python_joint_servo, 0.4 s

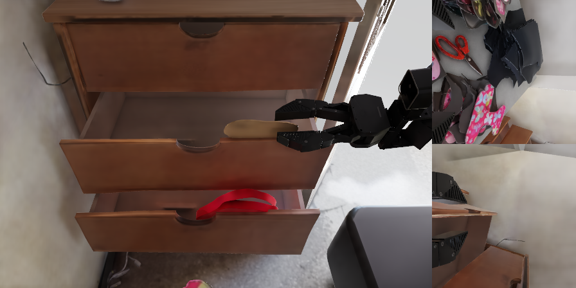R joints 20 -22 29 -83 3 -25 -38, 395 -205 25, 99 -4 -12, -1 -97 26, 41. L joints 22 23 47 -129 2 49 -68, 371 436 200, 73 -34 -59, -42 -91 0, 108. Camera 518 222 409, 0 -70 -71, -100 0 1
right.servo_j([0.342, -0.391, 0.510, -1.451, 0.048, -0.434, -0.658])
right.gripper.move(0.041)
left.servo_j([0.385, 0.395, 0.828, -2.244, 0.035, 0.854, -1.188])
left.gripper.move(0.108)

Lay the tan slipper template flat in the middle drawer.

right.servo_j([0.328, -0.380, 0.515, -1.417, 0.056, -0.454, -0.663])
